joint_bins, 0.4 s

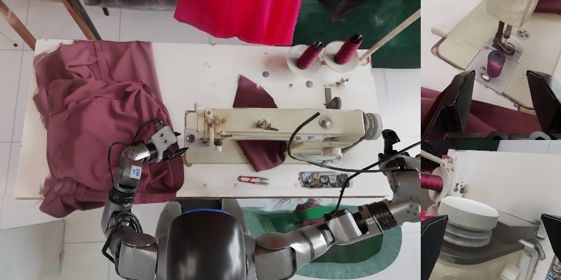R joints -32 -67 -60 40 101 66 -62, 253 -481 205, 63 -36 -69, -77 -30 -56, 82. L joints -24 34 -5 -22 -8 53 -53, 283 65 65, 37 -74 -56, -86 -50 10, 47. Camera 130 28 859, 20 -6 -98, 0 -100 7

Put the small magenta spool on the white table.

128 125 130 132 129 129 131 255 128 128 128 128 129 128 128 142
